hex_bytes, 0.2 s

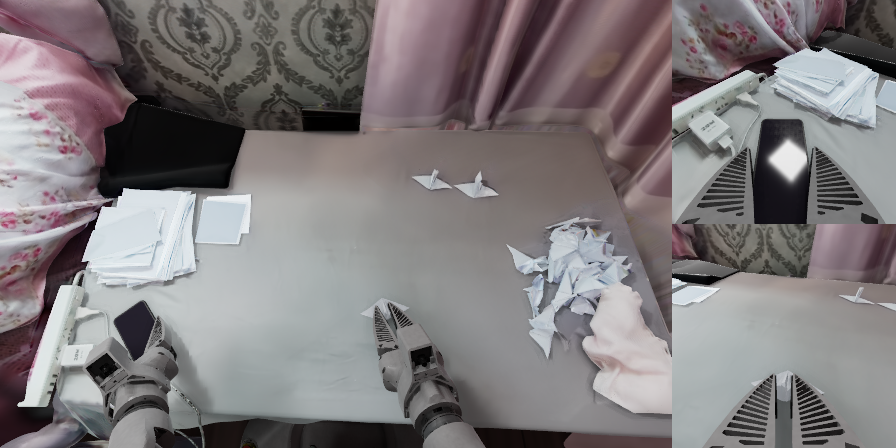R 71 697 179, -20 59 78, 97 0 25, 19. L -410 700 135, -50 64 58, 76 0 65, 78. Camera 716, -3 88 48, 100 4 0

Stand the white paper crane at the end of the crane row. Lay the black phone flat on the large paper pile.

80A8067FF7F28117FBE748048007FD7F37FF8047D4
